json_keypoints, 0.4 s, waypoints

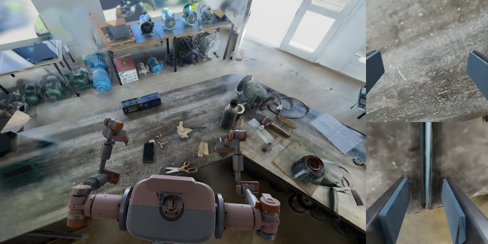R 486 -311 17, 0 0 -100, 11 -99 0, 29. L 460 417 134, 3 1 -100, 0 -100 -1, 78. Camera -128 -39 1388, 53 3 -84, 7 -100 1
{"right": {"points": [486.3, -310.8, 136.7, 483.4, -286.7, 16.6, 488.8, -335.5, 16.8]}, "left": {"points": [456.3, 415.9, 253.7, 459.5, 368.2, 133.2, 459.6, 466.2, 134.3]}}

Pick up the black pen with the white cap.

{"right": {"points": [485.8, -311.6, 132.2, 482.8, -288.4, 12.1, 487.9, -335.8, 12.3]}, "left": {"points": [456.4, 415.8, 253.7, 459.6, 368.1, 133.2, 459.7, 466.1, 134.3]}}
